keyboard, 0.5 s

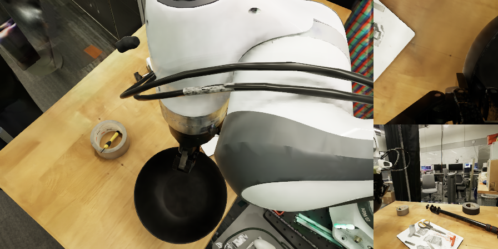R 13 451 172, 3 100 1, -32 2 -95, 4. Camera 656, 0 89 45, 100 0 0

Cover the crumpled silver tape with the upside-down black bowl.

> d91 r10 w97 i23 e1 l9 x4
